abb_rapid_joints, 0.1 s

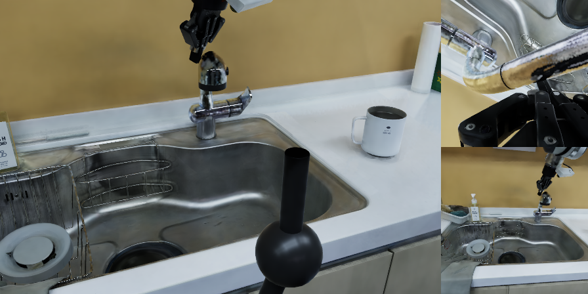R joints 9 29 -3 -76 11 123 -33, 771 125 522, 27 16 -95, -56 83 -2, 0. Camera -45 417 742, 82 -35 -45, -39 -92 0
MoveAbsJ [9.3,28.9,-2.8,-75.9,10.7,122.6,-32.6], vmax, fine, tool0;
g_MoveTo 0.4;

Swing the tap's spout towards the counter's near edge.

MoveAbsJ [6.3,26.6,-2.3,-79.2,11.9,119.3,-40.4], vmax, fine, tool0;
g_MoveTo 0.1;
